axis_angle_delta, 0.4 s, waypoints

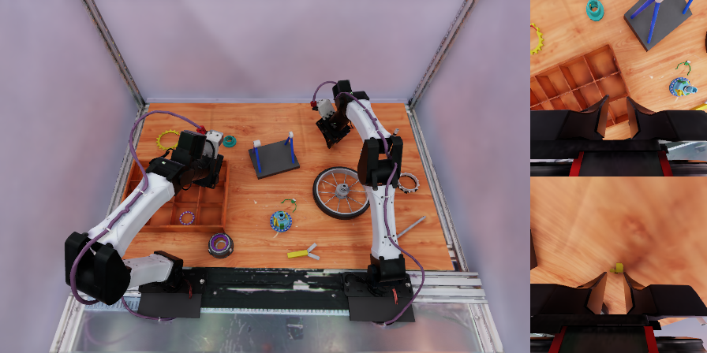R 517 -218 26, 22 22 -95, 66 -75 -2, 34. L 283 198 152, 59 -22 -78, -35 -94 0, 37. Camera -181 8 936, 51 3 -86, 2 -100 -2

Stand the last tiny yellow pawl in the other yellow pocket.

right position: 0.1 0.0 -1.0; rotation: 0.11 -0.85 -0.52 0.6; gripper: 3.5
left position: 0.0 0.0 0.0; rotation: 0.77 0.38 0.51 0.3; gripper: 3.6
